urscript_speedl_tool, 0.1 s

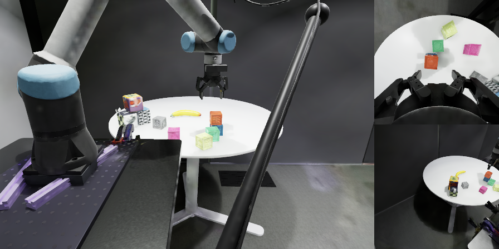R 114 257 1023, 0 100 0, -99 0 -12, 85. Camera 436, 0 36 93, 100 0 0

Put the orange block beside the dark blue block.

speedl(in_tool([0.000, 0.000, 0.000, -0.02, 0.03, 0.04]), a=5)
rq_move(0)
